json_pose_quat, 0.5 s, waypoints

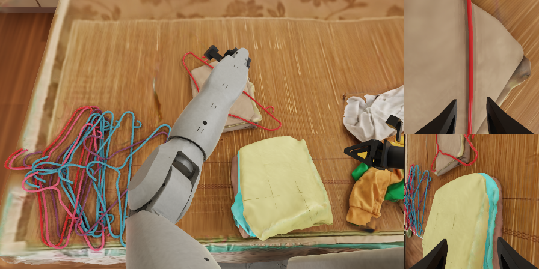R 388 -198 187, 42 64 -64, 2 -71 -70, 50. L 732 91 91, 45 -7 -89, 62 -69 36, 30. Base. Head 0 65. Camera 137 257 914, 41 -6 -91, -8 -100 3
{"right": {"position": [0.388, -0.198, 0.187], "rotation": [0.373, -0.902, 0.075, -0.202], "gripper": 0.050}, "left": {"position": [0.732, 0.091, 0.091], "rotation": [0.121, 0.899, 0.373, 0.198], "gripper": 0.030}, "base": [0.000, 0.000, 0.000], "head": [0.000, 1.137]}

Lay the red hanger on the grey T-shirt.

{"left": {"position": [0.678, 0.214, 0.152], "rotation": [0.125, 0.896, 0.378, 0.197], "gripper": 0.032}, "head": [0.000, 1.139]}
